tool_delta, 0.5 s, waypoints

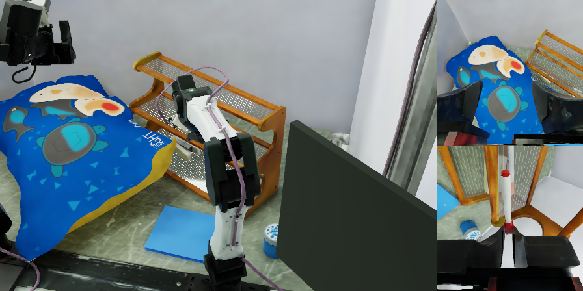R 29 799 1033, 35 79 50, 43 -61 66, 12. L -410 574 1117, 10 30 95, 99 -5 -9, 88. Camera 1030, 0 61 79, 100 0 0

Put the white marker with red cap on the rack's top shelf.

R498602428472496500488 L500500500500500500501
